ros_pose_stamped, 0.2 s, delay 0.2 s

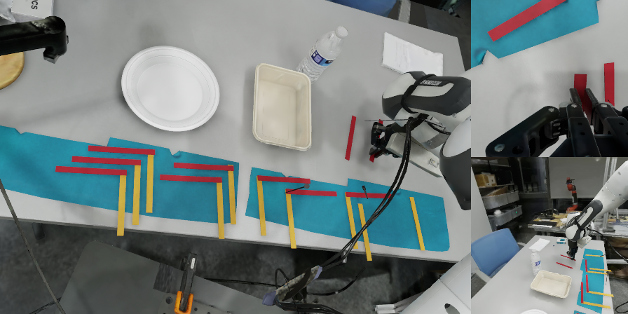R 634 -254 56, 0 0 -100, 12 99 0, 11. Camera 53 246 865, 45 -17 -88, 27 -91 31
pose: {position: {x: 0.6340, y: -0.2542, z: 0.0564}, orientation: {x: 0.060, y: 0.998, z: 0.002, w: 0.001}}
gripper: {position: 0.0113}

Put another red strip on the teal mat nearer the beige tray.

pose: {position: {x: 0.5835, y: -0.2578, z: 0.0713}, orientation: {x: 0.250, y: 0.968, z: 0.002, w: 0.000}}
gripper: {position: 0.0002}
